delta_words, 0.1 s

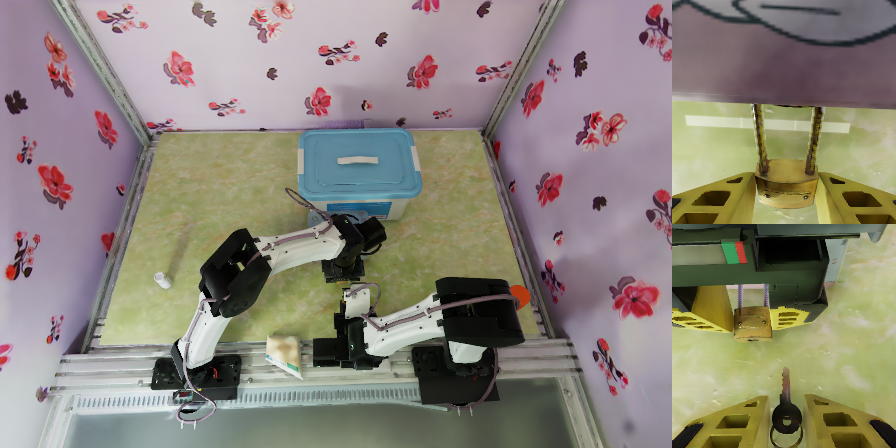R 57 887 299, -4 56 83, 100 -2 5, 14. L 29 902 368, 0 100 4, 100 0 8, 28. Camera 935, 1 86 51, 100 -2 0

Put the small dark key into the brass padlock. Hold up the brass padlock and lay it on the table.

R left 19 up 17 away 4 cw 1 tipleft 1 close 14 L up 11 near 3 tipnear 5 cw 1 close 28
